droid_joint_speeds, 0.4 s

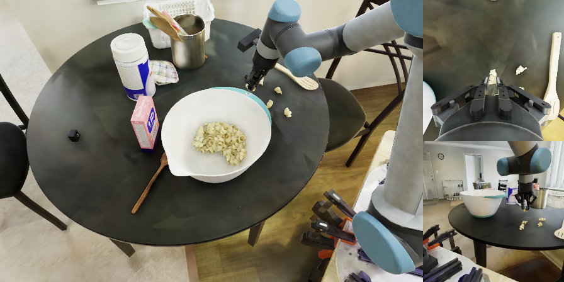R joints -215 -65 114 -149 -85 -27, 565 -207 80, 20 -3 -98, -13 -99 1, 18. Camera 273 446 732, 34 -47 -82, -81 -58 0

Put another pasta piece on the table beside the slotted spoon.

[-0.01, 0.15, -0.01, -0.13, 0.00, -0.01, 0.77]
